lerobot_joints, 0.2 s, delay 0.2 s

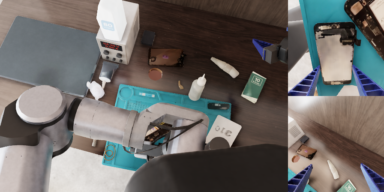R joints -17 -46 -28 -131 -60 91 -81, 435 -314 243, 77 24 -60, 26 -96 -5, 95. L joints -81 18 -79 -110 70 86 -94, 191 -67 20, 0 1 -100, 96 -29 0, 66. Camera 131 32 777, 33 -4 -94, -11 -99 0
{"right_j1.pos": -17.4, "right_j2.pos": -45.7, "right_j3.pos": -28.0, "right_j4.pos": -131.1, "right_j5.pos": -60.5, "right_j6.pos": 91.2, "right_j7.pos": -81.1, "right_grip.pos": 92, "left_j1.pos": -80.7, "left_j2.pos": 18.1, "left_j3.pos": -78.7, "left_j4.pos": -109.7, "left_j5.pos": 69.7, "left_j6.pos": 86.3, "left_j7.pos": -93.7, "left_grip.pos": 63}

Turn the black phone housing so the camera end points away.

{"right_j1.pos": -18.3, "right_j2.pos": -46.9, "right_j3.pos": -19.1, "right_j4.pos": -136.6, "right_j5.pos": -53.9, "right_j6.pos": 93.0, "right_j7.pos": -65.9, "right_grip.pos": 80, "left_j1.pos": -76.3, "left_j2.pos": 34.0, "left_j3.pos": -65.8, "left_j4.pos": -120.1, "left_j5.pos": 78.5, "left_j6.pos": 81.0, "left_j7.pos": -91.2, "left_grip.pos": 59}
